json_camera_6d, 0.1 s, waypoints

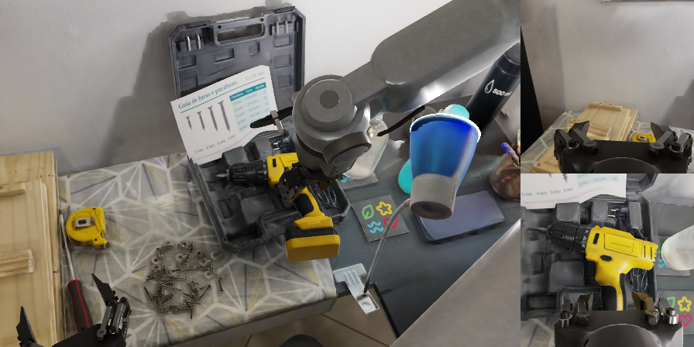R 79 34 978, -4 35 94, 93 -33 16, 59. L -251 150 706, -52 -53 67, 85 -38 35, 89. Camera 901, 11 -57 -81
{"right": {"position": [0.079, 0.034, 0.978], "rotation": [-0.365, -0.877, 0.314, 0.930, -0.328, 0.165], "gripper": 0.059}, "left": {"position": [-0.251, 0.150, 0.706], "rotation": [-0.066, -0.755, -0.653, 0.854, -0.381, 0.355], "gripper": 0.089}}

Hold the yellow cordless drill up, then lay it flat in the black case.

{"right": {"position": [0.077, 0.041, 0.997], "rotation": [-0.365, -0.877, 0.314, 0.930, -0.328, 0.164], "gripper": 0.058}, "left": {"position": [-0.251, 0.150, 0.706], "rotation": [-0.066, -0.755, -0.653, 0.854, -0.381, 0.355], "gripper": 0.089}}
